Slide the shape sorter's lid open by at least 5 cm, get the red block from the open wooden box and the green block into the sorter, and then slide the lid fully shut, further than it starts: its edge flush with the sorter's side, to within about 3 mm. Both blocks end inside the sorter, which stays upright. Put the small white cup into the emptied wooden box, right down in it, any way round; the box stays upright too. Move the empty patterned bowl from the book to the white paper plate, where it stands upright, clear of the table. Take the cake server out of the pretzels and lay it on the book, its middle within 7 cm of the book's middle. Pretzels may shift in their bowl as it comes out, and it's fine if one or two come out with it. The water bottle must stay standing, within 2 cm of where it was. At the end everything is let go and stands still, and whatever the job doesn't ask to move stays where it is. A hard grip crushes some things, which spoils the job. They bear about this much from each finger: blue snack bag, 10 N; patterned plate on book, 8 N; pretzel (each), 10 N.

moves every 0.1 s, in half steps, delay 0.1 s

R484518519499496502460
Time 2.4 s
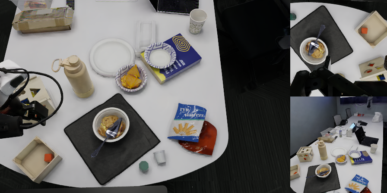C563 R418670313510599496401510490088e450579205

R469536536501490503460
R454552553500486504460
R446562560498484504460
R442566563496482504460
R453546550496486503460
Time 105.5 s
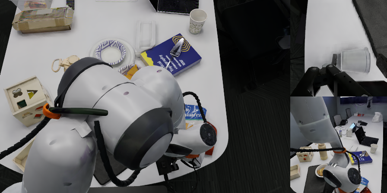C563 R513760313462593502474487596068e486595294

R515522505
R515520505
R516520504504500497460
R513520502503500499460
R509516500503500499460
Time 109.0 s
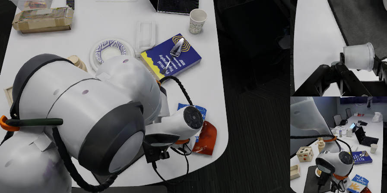C563 R504747321469595502473489596045e474584289

R423466506492506489490
R417466505492506489490
R413466504492506489490
R404466504493506487490
R420468498494506490490
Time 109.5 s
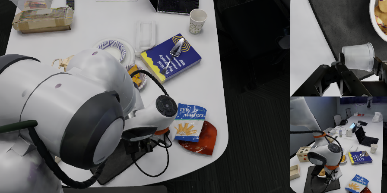C563 R490745325475597499474495596045e465581288

R415468496494506490490
R412468492495506488490
R404470490493506487490
R420472489494504490490
R415472487495506488490
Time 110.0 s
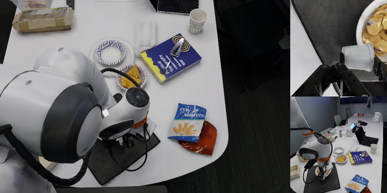C563 R475743327482598496475500597045e457578286

R414474484495506488490
R404474481495506488490
R419476482496506491490
R418476481496506489490
R417476479496506489490
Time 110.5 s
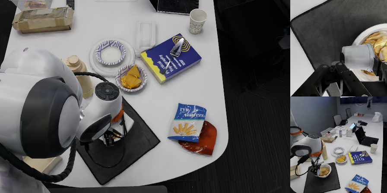C563 R460742328488599493476504597045e449576284

R408476479495506488490
R426478479496506491490
R424478478496506489490
R423478475496508489490
R415480473496508487490
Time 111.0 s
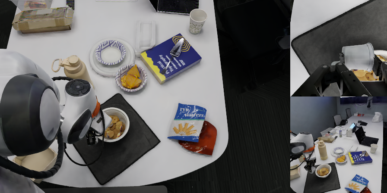C563 R445741327494599490477508597045e443575282

R430480474496508489490
R427482468496506491490
R426482465494508490490
R417482461493508487490
R436482463492506489490
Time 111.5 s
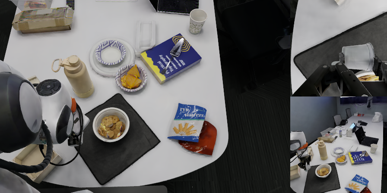C563 R430740326500599489480511597045e437575280

R432482462492506489490
R432484462493508487490
R423484457491508487490
R438484463493506487490
R436486459493506487490
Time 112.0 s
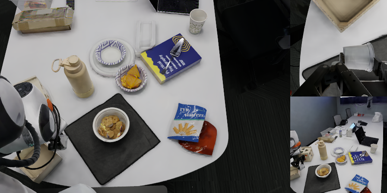C563 R416740320505599487482514597045e431575277

R435490456492506485490
R428492451491506482490
R444494461492506485490
R442502460495506484490
R442508460494506481490
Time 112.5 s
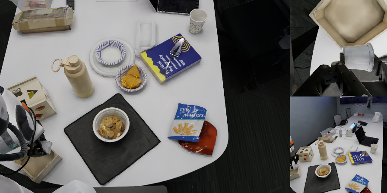C563 R402739314510598483484518597045e426576275

R436512454494506481490
R447536462496504482490
R467554472496504485490
R488562483496504487490
R501562494498506490490
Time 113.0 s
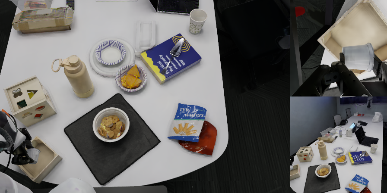C563 R390744308515597481486521597045e418579277

R503556499499506493490
R503546499501506494490
R501536498500506496490
R501520498502506496490
R501514498502504496490
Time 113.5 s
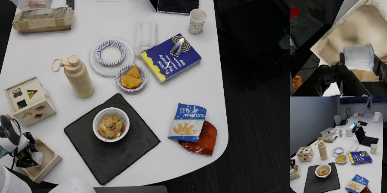C563 R390754307518596480487523596045e410586284

R503510499
R504512497
R504514497
R504516497
R502510496501506498490
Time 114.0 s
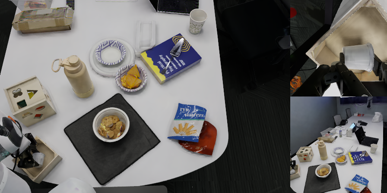C563 R390758308518596480487523596045e408589286

R502504496501506498514
R504498497499506497509
R504496497499504497509
R504494500
R505494498
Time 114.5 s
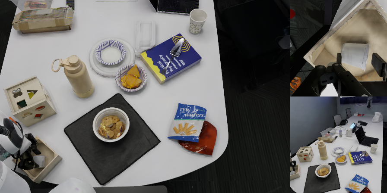C563 R390759307517596480487523597054e407591287

R505494498
R506494496
R504494496
R504494496
R504494497
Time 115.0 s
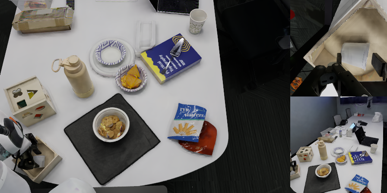C563 R390759307518596479489523597054e407591287

R503494499
R500492500
R499494502
R499494502
hold
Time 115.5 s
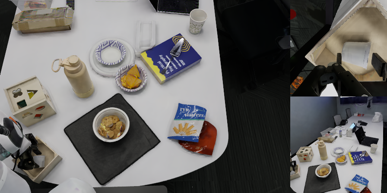C563 R390759307518596479489523597054e407590287

hold
hold
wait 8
R502476501
R500452500
R500414500
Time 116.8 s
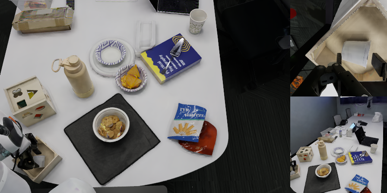C563 R391758307519596479489523597054e409589285

R498382499
R497366496502500501534
R499362493504500502534
R500384491504500502531
R501408489501500503522
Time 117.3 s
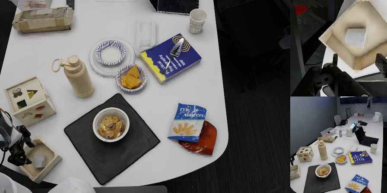C563 R390739308519596479489523597070e419578275

R503444490501500503514
R501472494502500501505
R500490496
R497500496
R496500498
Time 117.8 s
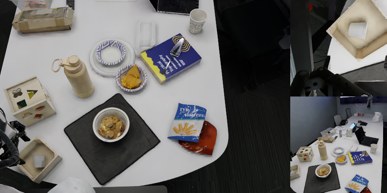C563 R391730307519596480489522597088e427573268

R494500499
R496500500
R496500500
hold
hold
